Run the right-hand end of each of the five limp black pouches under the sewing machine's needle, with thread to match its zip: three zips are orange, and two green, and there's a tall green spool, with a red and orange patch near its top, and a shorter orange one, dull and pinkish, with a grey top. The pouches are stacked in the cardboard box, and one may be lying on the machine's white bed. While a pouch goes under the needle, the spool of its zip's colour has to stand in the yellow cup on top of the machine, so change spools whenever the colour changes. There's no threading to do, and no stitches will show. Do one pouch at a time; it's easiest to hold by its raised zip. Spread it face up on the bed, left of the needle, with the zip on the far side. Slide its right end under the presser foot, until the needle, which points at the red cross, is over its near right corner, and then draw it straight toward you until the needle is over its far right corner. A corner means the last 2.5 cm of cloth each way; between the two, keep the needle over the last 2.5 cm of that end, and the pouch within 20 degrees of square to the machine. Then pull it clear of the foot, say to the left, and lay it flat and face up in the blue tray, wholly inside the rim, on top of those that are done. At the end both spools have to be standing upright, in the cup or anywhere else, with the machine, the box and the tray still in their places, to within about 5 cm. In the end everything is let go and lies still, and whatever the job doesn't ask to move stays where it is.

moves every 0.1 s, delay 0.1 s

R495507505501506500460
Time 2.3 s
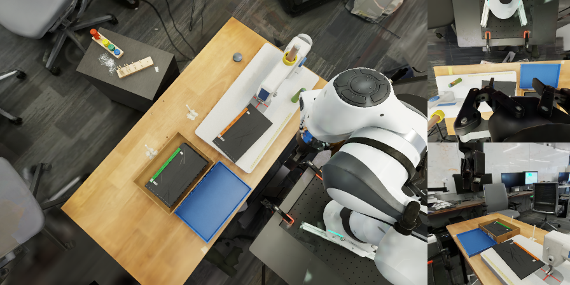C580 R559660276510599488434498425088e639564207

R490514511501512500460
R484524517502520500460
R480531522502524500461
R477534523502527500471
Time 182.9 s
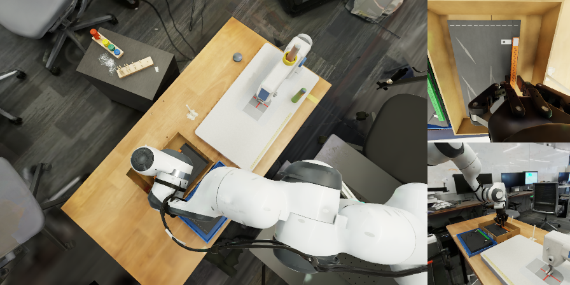C580 R447744274498600502424497565019e545618239

R501498500
R501498500
R501498500
hold
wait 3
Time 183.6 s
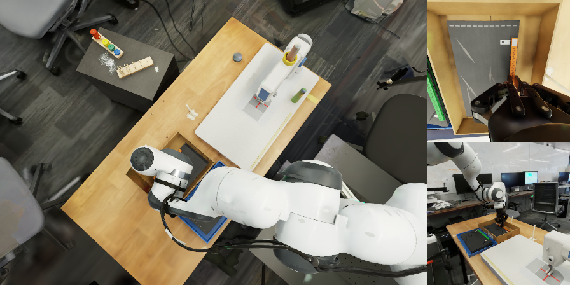C580 R446743274498600502425497566013e545617239

R502500499
R502503499
R501505499
R500505499
R500504500
R499504500
R499504500
R499504500
R499504500
R499504500500499500486
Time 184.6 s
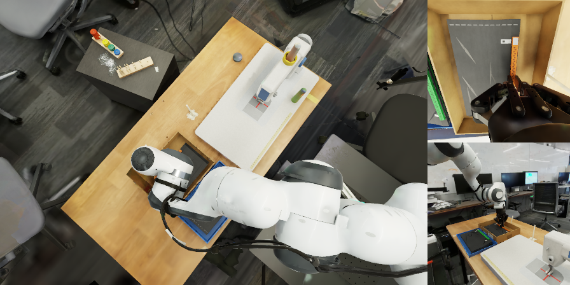C580 R447743274499600502425498566013e545617239

R499503500500499500486
R498503500500499500488
R498503500500499500488
R498503500500499500488
R498503500
R498503500
R498503500
R498503500
R498503500
R498503500
R498503500
R498503500
R498503500
R498503500
R498503500
R498503500
R499493499
R500484498
R504466495
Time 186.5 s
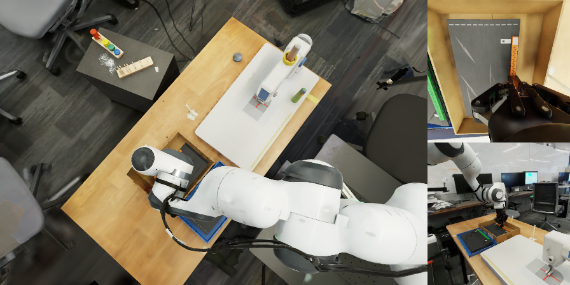C580 R447744274499600502424498565012e545617239

R508448492
R518432486499500499490
R529422479
R531438481499500497490
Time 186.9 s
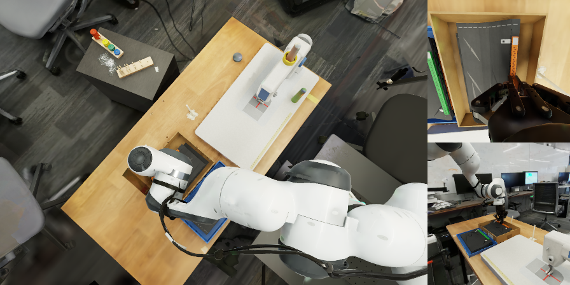C580 R445734273496600502424496565012e547611238

R538438478499501496490
R542438477499501495490
R543435476499502495490
R544431475499502496490
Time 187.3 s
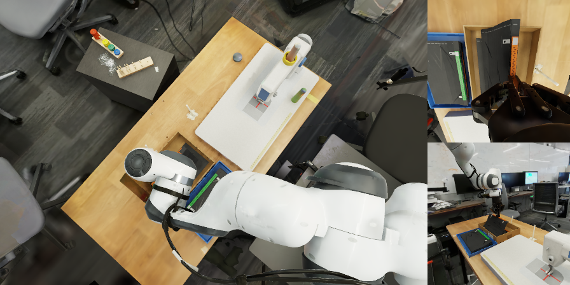C580 R450721268497600500423497564012e553599236

R540437479500503496490
R537446482500503497490
R530462489501503497490
R525476495501504497490
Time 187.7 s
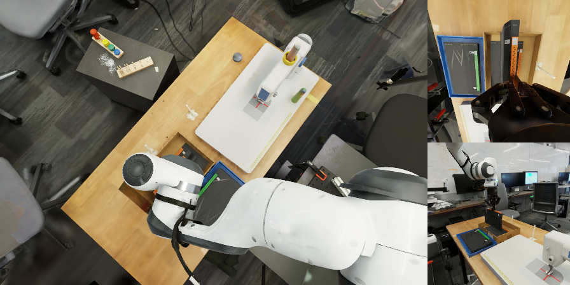C580 R456705261498600499422499563012e561587233

R520486499501504497490
R517490501501504497490
R514490502501503497490
R512488502501503498490
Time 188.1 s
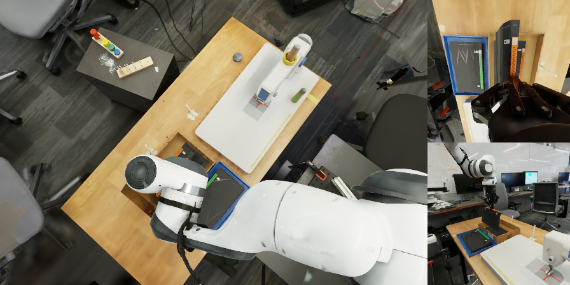C580 R460702260499600499423500563012e564584232

R510488501501503498490
R508490499
R505494499
R502499499
